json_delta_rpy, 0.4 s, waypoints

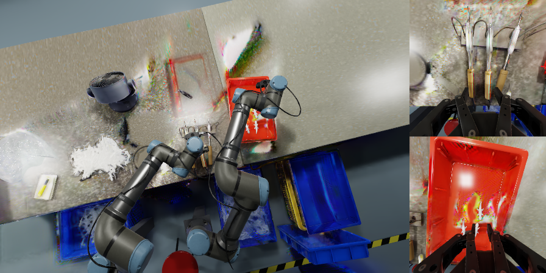R 643 -772 142, -1 1 -100, 3 -100 -1, 32. L 454 -335 111, -1 1 -100, 0 -100 -1, 67. Camera 320 -351 1340, 18 -4 -98, -22 -98 0

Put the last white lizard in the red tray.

{"right": {"position": {"x": -5.4, "y": -0.1, "z": 58.0}, "rotation": {"roll": 0.0, "pitch": -0.1, "yaw": 0.0}, "grip": 1.00}, "left": {"position": {"x": -9.3, "y": 73.3, "z": 55.8}, "grip": 1.00}}
